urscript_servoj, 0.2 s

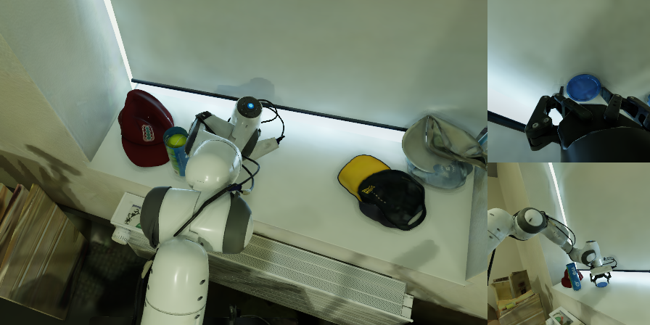R joints -12 51 1 -88 15 148 -55, 729 -133 3, 19 10 -98, -50 87 0, 87. Camera 6 -155 1282, 46 0 -89, 0 -100 0
servoj([-0.2173, 0.8905, 0.0128, -1.5385, 0.2566, 2.5860, -0.9576])
rq_move(1)

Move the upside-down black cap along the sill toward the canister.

servoj([-0.2155, 0.8836, 0.0102, -1.5460, 0.2548, 2.5796, -0.9552])
rq_move(0)
